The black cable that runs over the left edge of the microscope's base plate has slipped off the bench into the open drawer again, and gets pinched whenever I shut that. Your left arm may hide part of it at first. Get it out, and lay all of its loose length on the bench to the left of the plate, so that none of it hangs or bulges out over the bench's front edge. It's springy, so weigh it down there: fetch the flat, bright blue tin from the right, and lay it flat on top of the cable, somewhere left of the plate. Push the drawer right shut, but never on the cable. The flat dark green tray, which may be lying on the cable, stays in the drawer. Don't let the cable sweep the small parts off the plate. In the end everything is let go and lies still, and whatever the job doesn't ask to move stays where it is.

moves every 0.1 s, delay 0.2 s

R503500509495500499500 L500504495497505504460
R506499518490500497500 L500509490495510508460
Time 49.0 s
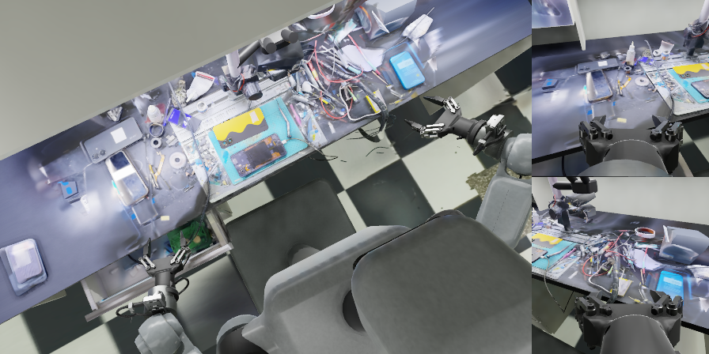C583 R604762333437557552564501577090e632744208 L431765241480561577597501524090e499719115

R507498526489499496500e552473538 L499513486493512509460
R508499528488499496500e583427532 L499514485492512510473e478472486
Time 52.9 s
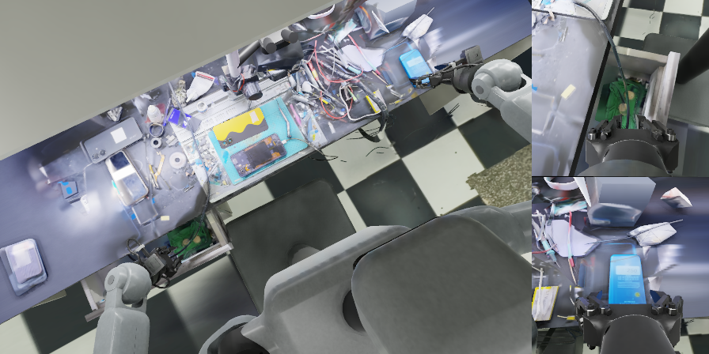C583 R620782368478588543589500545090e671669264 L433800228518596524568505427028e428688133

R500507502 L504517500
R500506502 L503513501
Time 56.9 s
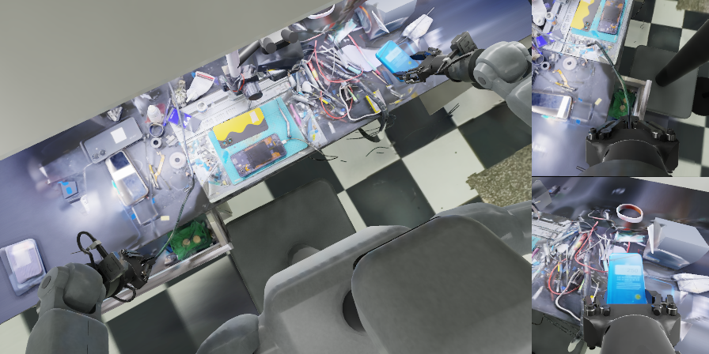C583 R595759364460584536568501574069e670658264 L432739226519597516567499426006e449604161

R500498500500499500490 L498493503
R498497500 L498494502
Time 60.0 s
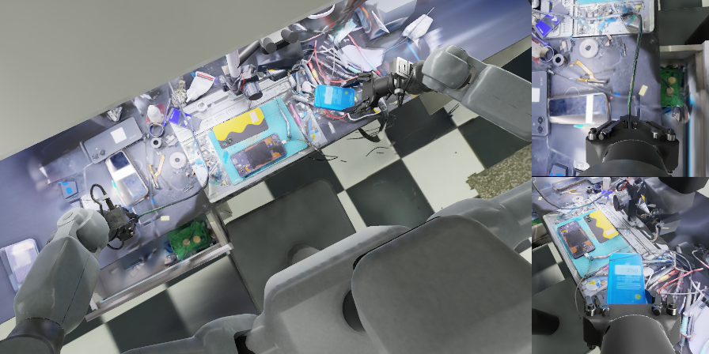C583 R550760337441581502506502600069e665673280 L408772252504598517548513413006e419628188

R465500480501492502490 L498523500
R465500480501492502490 L499522499
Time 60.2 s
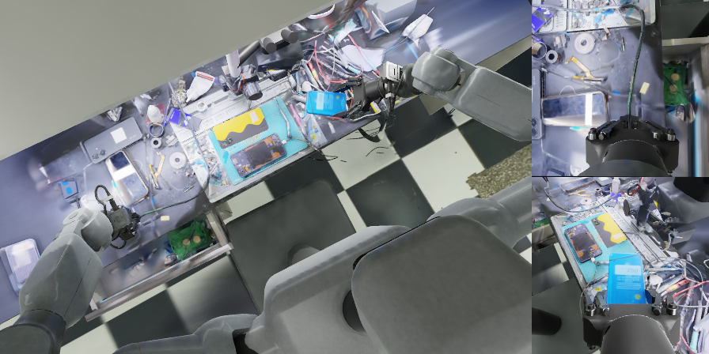C583 R544761333440580499501502600069e663678282 L407778252503598517547514413006e417632191

R466500479500492502490 L499513498500499500519
R465500479500492502490 L500504499500499500519
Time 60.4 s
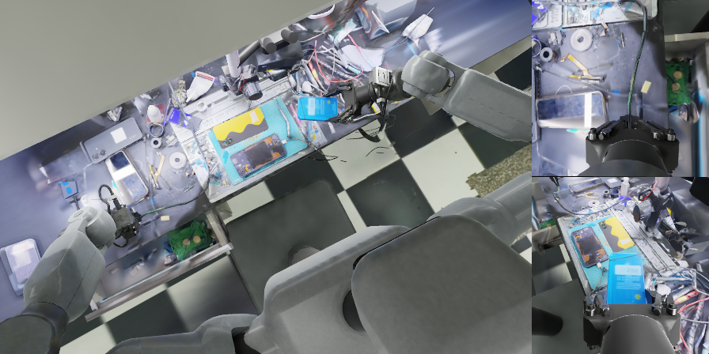C583 R538761329440580497496501600069e662682285 L407782253503599517546514412006e415635193

R466501479501494501490 L499488498500500500515
R466501477502495501490e484513517 L499474495
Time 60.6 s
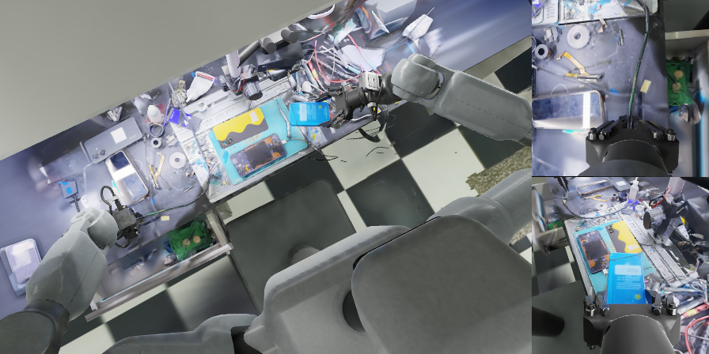C583 R533761326440580494491501600069e659687288 L407784253503599517547514413015e415636193

R466500478503496501490e484509518 L508470499501501499540
R467500479503496501490 L517473503502502498540
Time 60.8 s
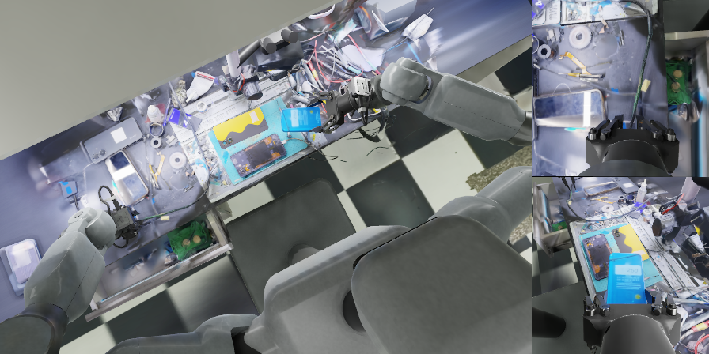C583 R526762322440579492488500599069e656691291 L406780252503599517547514413024e415634191

R466499479503495502490 L525481508502503496540
R468501478503496501490 L530488511502503496534
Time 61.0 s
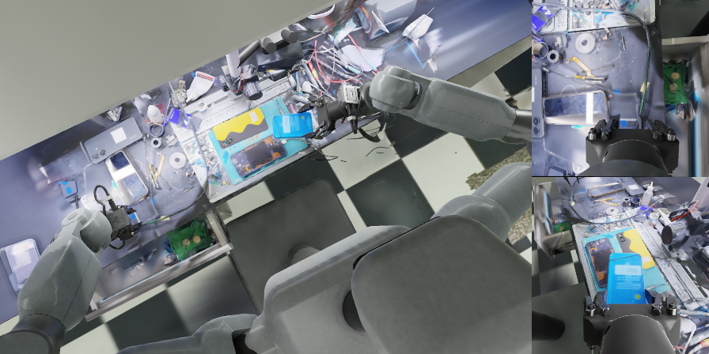C583 R521763318440580492486499599069e653693294 L408774253503598518546514412045e417631188

R468500479503496500490e476485528 L532491513502504496523
R469500479503495500490 L532491513502504496511
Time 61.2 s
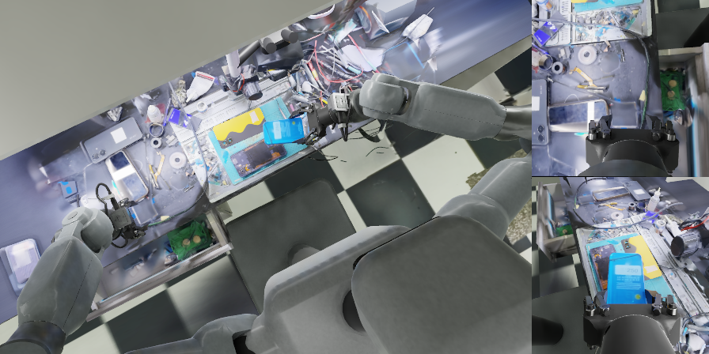C583 R514763314439579492483497599069e649692298 L413771255506598519545515412072e418629186

R469499481504495500490 L531490513502504496500
R469501478504496500490 L531490513503504496500
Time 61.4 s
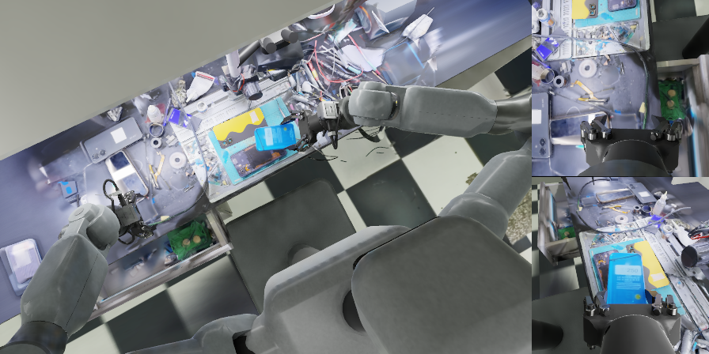C583 R508764309440579492481496598069e644690303 L419769258510597521543515411087e418629185

R469501477504496501490 L531490513503503496500
R470501476503495501490 L531491513502503496500
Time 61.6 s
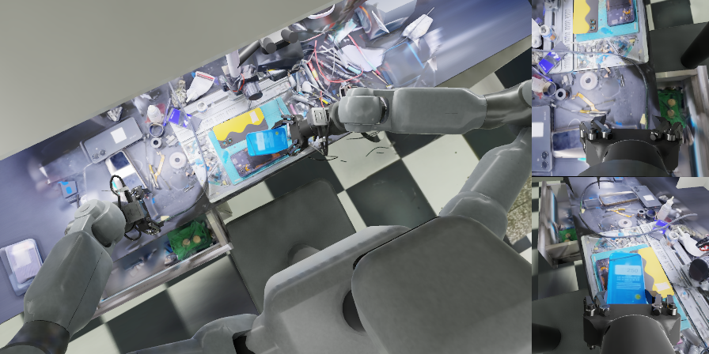C583 R503764306440579493480494598069e639688308 L425766261513597523541516410089e418629185

R470502477502495500490e463491522 L531491513502504496500
R469502478503496500490e459490522 L531492512502504496500
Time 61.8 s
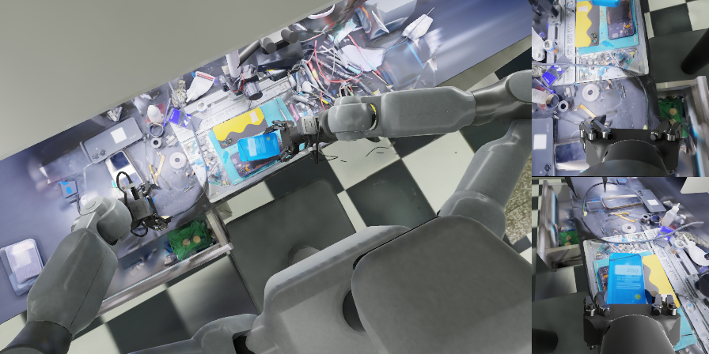C583 R497765302439579493478491597069e633687313 L431764264516596525539517410089e418629185

R469502480504496500490 L532492512502503496500
R470503477503495500490 L532492512502503496500
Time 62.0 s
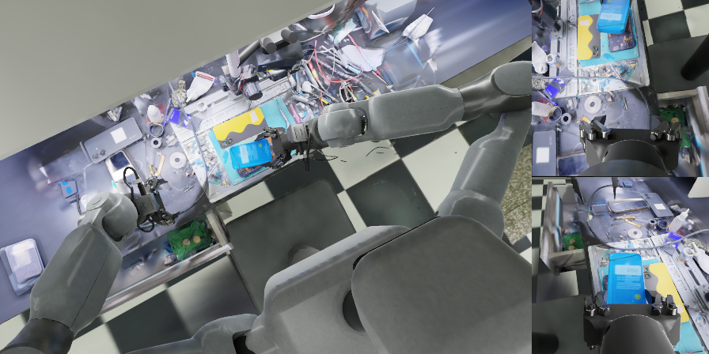C583 R491765298439579492475490596069e626686317 L437762267519595526537517409089e418629186

R470503477503496500490e457494515 L532494512502504496500
R471503478503496500490e456490514 L531497512502504496500
